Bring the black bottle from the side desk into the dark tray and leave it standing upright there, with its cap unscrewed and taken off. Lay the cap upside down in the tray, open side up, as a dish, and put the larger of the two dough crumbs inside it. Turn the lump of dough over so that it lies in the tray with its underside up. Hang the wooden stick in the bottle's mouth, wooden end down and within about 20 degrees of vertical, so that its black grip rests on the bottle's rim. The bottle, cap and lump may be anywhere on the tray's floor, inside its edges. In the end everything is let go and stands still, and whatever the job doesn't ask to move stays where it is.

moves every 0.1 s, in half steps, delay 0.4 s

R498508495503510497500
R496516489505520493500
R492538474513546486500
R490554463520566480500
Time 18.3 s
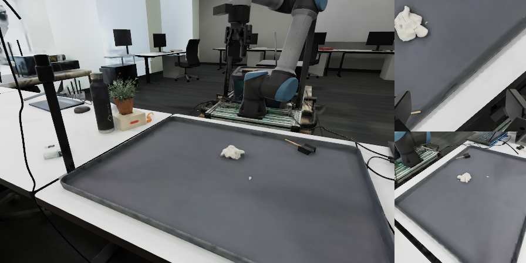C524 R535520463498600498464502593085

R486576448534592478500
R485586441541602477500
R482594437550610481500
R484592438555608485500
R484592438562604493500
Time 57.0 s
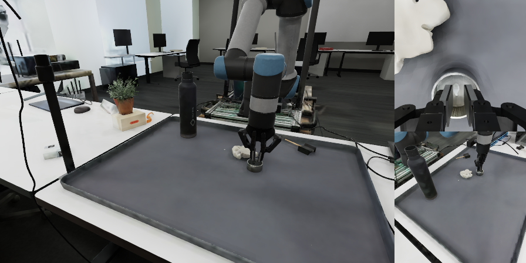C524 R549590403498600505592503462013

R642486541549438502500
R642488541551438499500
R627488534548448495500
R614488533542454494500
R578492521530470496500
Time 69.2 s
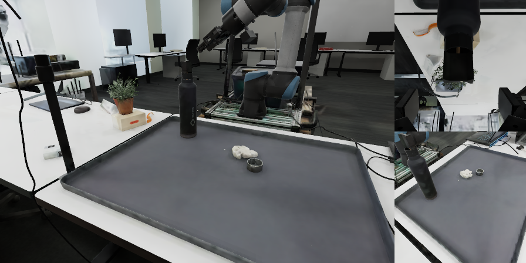C524 R505512461430562535456501410072

hold
hold
hold
hold
hold
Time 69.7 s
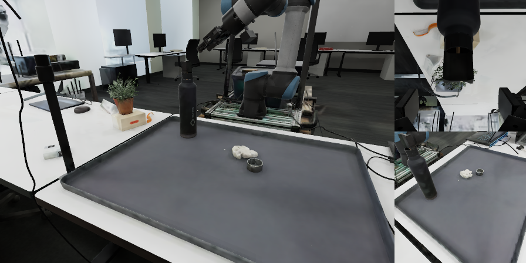C524 R505512461430562535456501410072

done
